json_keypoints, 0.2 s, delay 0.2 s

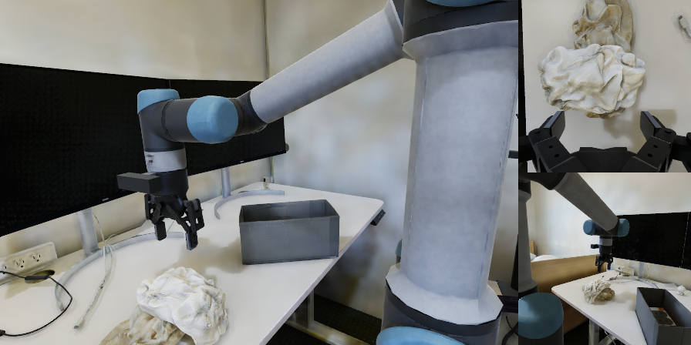R 469 102 176, 0 0 -100, 100 -7 0, 85. Camera 54 494 441, 46 -86 -23, -89 -46 -5
{"arm": {"points": [469.3, 102.0, 295.9, 416.7, 106.2, 176.0, 521.2, 98.7, 175.7]}}

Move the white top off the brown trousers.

{"arm": {"points": [469.5, 109.0, 294.5, 416.8, 113.0, 174.7, 521.4, 104.3, 174.4]}}
